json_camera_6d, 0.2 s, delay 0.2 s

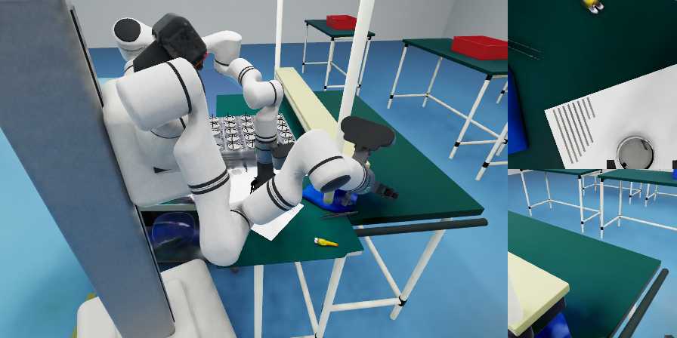R 295 44 673, 59 15 79, 69 41 -59, 62. L 34 82 872, 1 82 57, -84 31 -44, 61. Camera 629, 0 -82 -58
{"right": {"position": [0.295, 0.044, 0.673], "rotation": [0.419, -0.898, -0.137, 0.692, 0.414, -0.592], "gripper": 0.062}, "left": {"position": [0.034, 0.082, 0.872], "rotation": [0.537, 0.480, -0.694, -0.843, 0.314, -0.436], "gripper": 0.061}}

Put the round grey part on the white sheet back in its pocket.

{"right": {"position": [0.295, 0.044, 0.673], "rotation": [0.419, -0.898, -0.137, 0.692, 0.414, -0.592], "gripper": 0.062}, "left": {"position": [0.034, 0.101, 0.885], "rotation": [0.537, 0.481, -0.693, -0.844, 0.314, -0.435], "gripper": 0.062}}
